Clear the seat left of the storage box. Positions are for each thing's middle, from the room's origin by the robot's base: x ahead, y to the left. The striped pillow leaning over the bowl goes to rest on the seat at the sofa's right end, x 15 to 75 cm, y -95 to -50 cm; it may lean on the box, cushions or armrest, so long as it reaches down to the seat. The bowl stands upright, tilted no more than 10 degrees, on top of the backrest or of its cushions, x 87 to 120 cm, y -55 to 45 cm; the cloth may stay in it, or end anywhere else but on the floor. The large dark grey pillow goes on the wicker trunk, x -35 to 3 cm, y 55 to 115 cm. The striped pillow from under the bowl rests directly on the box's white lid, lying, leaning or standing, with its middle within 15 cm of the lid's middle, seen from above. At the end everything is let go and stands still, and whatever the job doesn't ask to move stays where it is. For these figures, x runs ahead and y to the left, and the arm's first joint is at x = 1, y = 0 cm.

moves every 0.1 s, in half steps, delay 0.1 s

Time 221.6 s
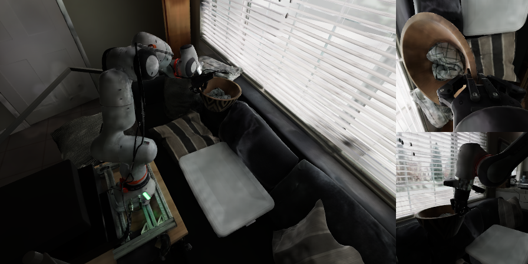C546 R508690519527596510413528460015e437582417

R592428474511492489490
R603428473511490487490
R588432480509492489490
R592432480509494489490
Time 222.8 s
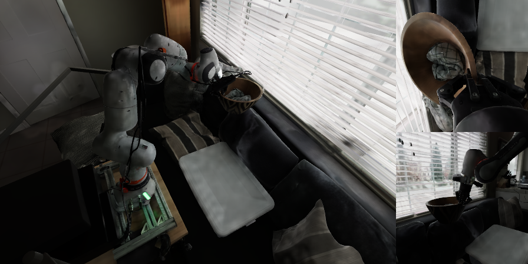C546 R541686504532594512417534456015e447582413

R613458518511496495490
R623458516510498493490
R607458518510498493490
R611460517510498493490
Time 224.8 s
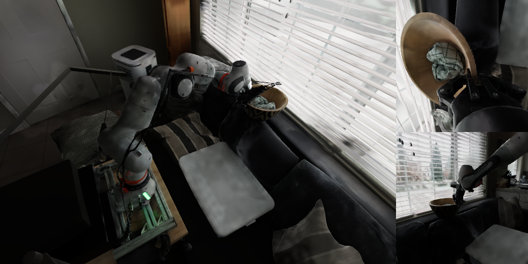C546 R582699499533593515418536456015e470603422

R534502511506498498490
R534506511506498498490
R532506512506498498490
R532504512506498498490
R532504512506498498490
R532504512506498498490
R532504512506498498490
R532504512506498498490
R532504512506498498490
R532504512506498498490
R532504512506498498538
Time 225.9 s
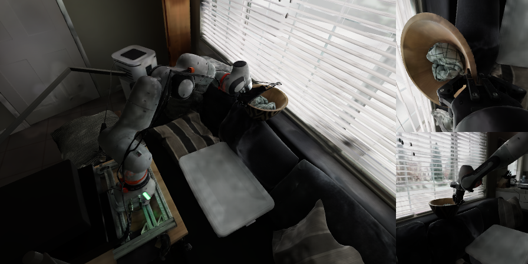C546 R582699499533593515418536456015e471604422

R532504512506498498538
R530506510506498498537
R523504508504500499528
R515496508504500499520
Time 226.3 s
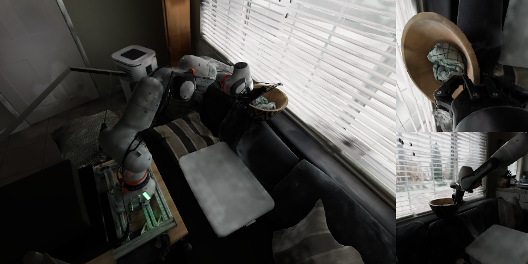C546 R585701500534593516418538457041e472606422

R505490509502500501511
R498488507
R494490500
R492496494
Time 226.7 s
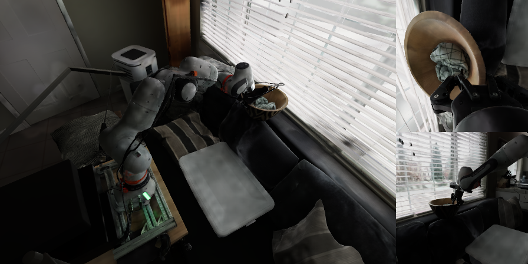C546 R587700502535592518419539457053e473607423

R492500492
R492500492
R492498494
R492498494
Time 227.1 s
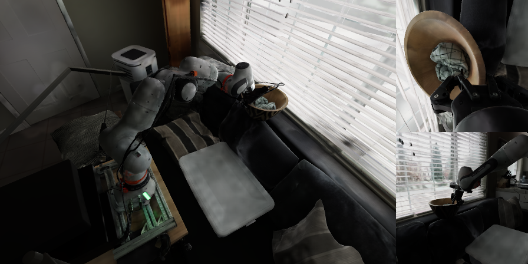C546 R587700501534592518418538457053e473607423

R495496495
R483460490500500500506
R470426483500500500506
R439406475500500500507
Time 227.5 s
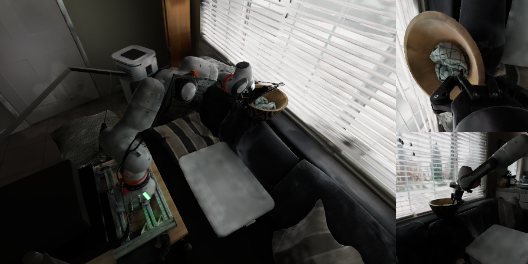C546 R587697501534592518418539458059e472604421

R408400470
R388422465
R379448461
R384472458494502500500
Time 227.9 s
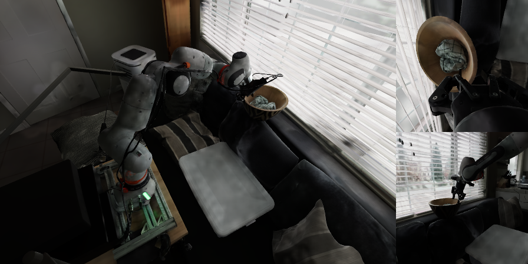C546 R575683501533592520419538456061e465594417

R412488460495504497500
R428492464497504497500
R443492468498506494500
R453492474500506492500
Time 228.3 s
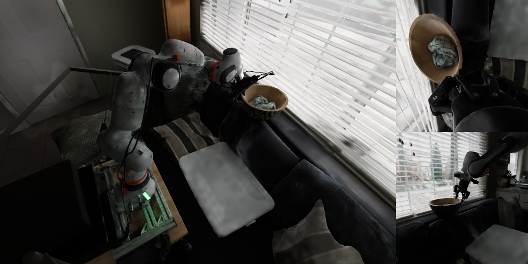C546 R563681498530594518418535455061e457586412

R459492478500504492500
R466492482500504492500
R473492485500504492500
R479492485502504491500
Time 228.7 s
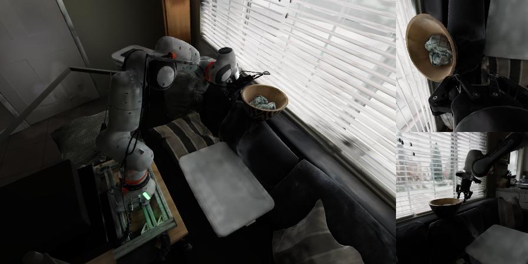C546 R557680496530594517418535455061e454582409

R482494486502504491500
R482494486502504491500
R482494488502504493500
R487496491502504493500
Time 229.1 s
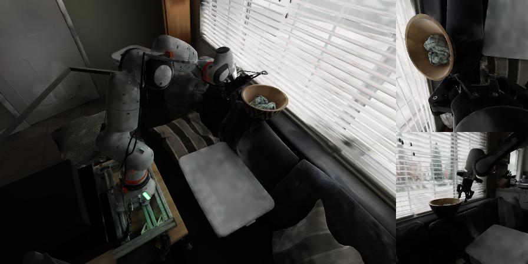C546 R554679496530594518418535455061e452581408

R493496491502504491500
R500498492502504491500
R502500493502504491500
R502500493502504491500
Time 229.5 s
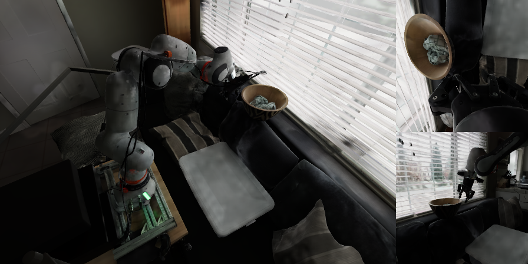C546 R553679495530594518418535455061e451580407

R505498495502504491500
R501500496500504494500
hold
hold
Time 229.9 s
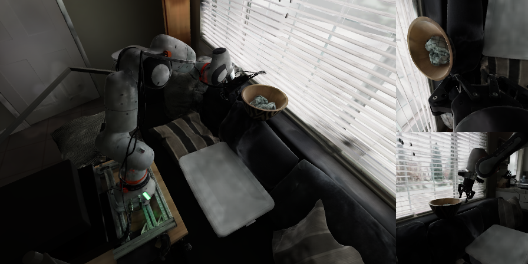C546 R553679495534593517418538457061e451580407

hold
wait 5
R475514507499494502500
R449528512497490505500
R424540519495486505500
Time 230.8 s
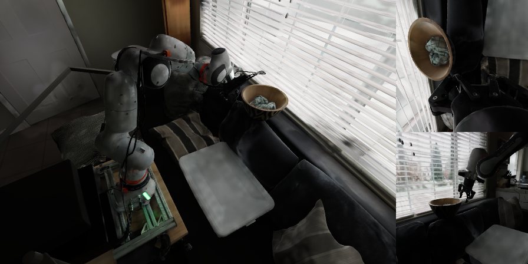C546 R551680495533593517418537456061e450579407

R434532516497486505500
R432532515497486505500
R429532512497486505500
R420536512497484505500
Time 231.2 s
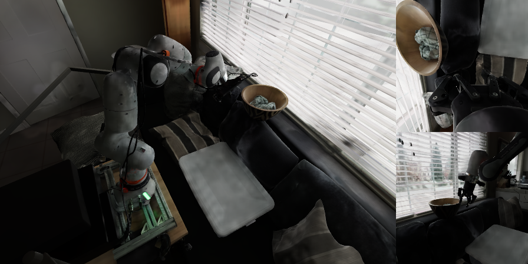C546 R541686498530594517420534450061e448579407

R436528510499486504500
R432530511499486504500
R430532511497484505500
R421536514495482505500
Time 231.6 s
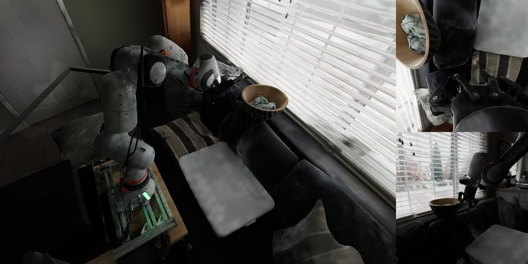C546 R530691500526595517423532445061e447578407

R437528511497484503500
R435528512497484503500
R433530513497484505500
R423536513497482505500
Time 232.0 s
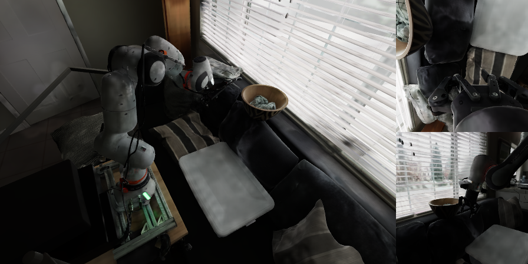C546 R520697502523596517426529439061e445578408

R441528510497484505500
R437530511497484505500
R435532514497482505500
R426538517497482505500
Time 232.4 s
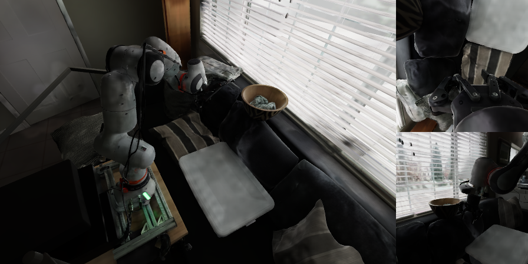C546 R509701504520597517429526434061e444578409

R442532514497484505500
R440534517497484505500
R439538519497484505500
R429546522497482505500
